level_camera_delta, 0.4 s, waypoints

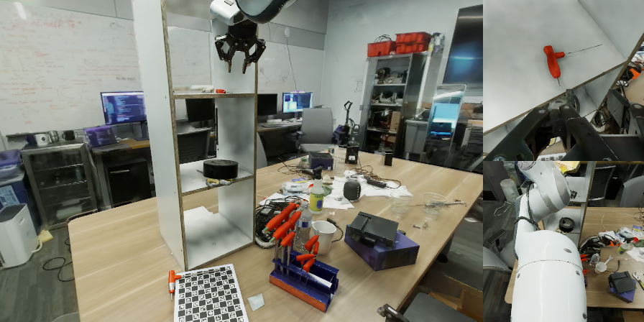R -13 -59 746, -13 72 68, 99 6 13, 35. Camera 628, 0 29 96, 100 0 0

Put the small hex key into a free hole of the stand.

R487498505504474494501
